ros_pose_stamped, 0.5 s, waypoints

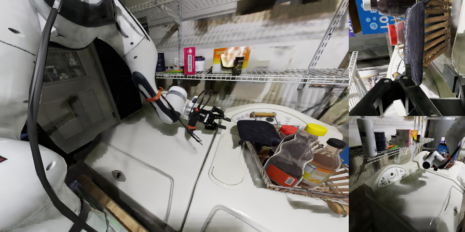R 576 -312 111, 17 -96 -24, -1 24 -97, 49. Camera 62 -322 441, 74 44 -51, 48 -87 -6
pose: {position: {x: 0.5762, y: -0.3124, z: 0.1105}, orientation: {x: -0.054, y: 0.785, z: -0.614, w: 0.065}}
gripper: {position: 0.0488}

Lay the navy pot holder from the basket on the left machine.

pose: {position: {x: 0.5770, y: -0.3718, z: 0.0989}, orientation: {x: -0.058, y: 0.734, z: -0.675, w: 0.050}}
gripper: {position: 0.0491}
